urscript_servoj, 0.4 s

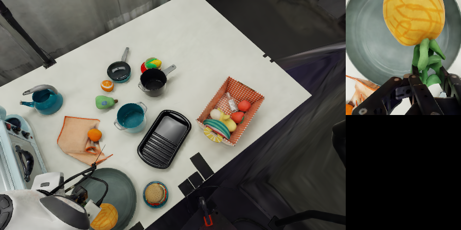R joints 8 5 11 -133 -2 139 12, 492 165 137, 0 0 -100, -15 99 0, 30. Camera 297 -62 858, 27 -28 -92, -71 -71 1
servoj([0.1369, 0.0916, 0.1861, -2.3186, -0.0359, 2.4258, 0.2064])
rq_move(167)

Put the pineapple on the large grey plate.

servoj([0.1363, 0.1339, 0.1819, -2.2666, -0.0428, 2.4085, 0.2428])
rq_move(255)
